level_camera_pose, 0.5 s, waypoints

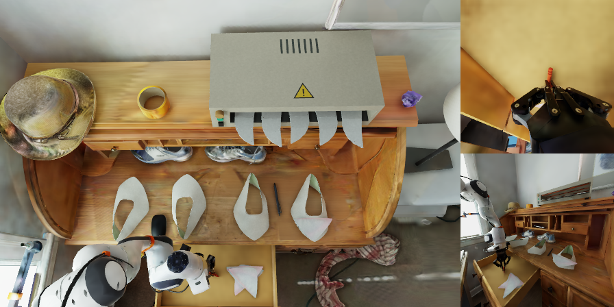R -112 1398 -19, 25 96 -12, 42 0 91, 9. Camera 1435, -2 94 34, 100 2 0
R472849245525596488542500591009

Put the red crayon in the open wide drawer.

R472849245525596488542500591025
